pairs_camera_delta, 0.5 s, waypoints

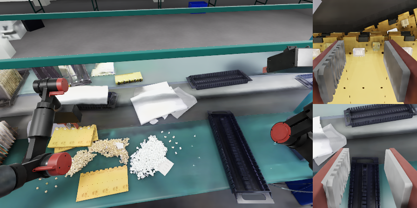R 387 -115 499, -1 -5 100, 100 0 1, 29. L -435 118 776, -2 62 78, 100 -2 5, 32. Base. Head 0 45. Camera 685, 0 -71 -70

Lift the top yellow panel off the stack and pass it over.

R: position x=+0 y=+0 z=+0 rotation rx=+0.1 ry=+0.0 rz=+0.0 grip=-1 | L: position x=+1 y=+3 z=+4 rotation rx=+0.0 ry=+0.1 rz=+0.1 grip=-32 | base forward=+0 left=+0 turn_left=+0.0 | head pan=+0.0 tilt=-0.1
